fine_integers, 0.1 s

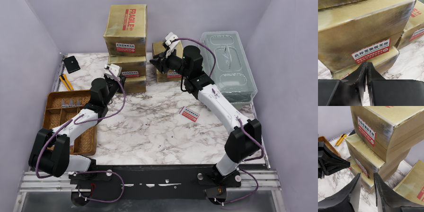R 418 20 343, 56 83 -5, 83 -56 2, 20. L 415 170 202, 93 -35 -12, -35 -94 0, 0. Camera -133 -19 982, 46 1 -89, 4 -100 1
41766,2025,34261,-16810,-9097,-16098,1994,41546,17011,20232,21584,-3837,19034,0

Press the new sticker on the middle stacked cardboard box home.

40159,1926,31362,-15971,-10307,-15382,1990,41546,17015,20228,21588,-3836,19033,0
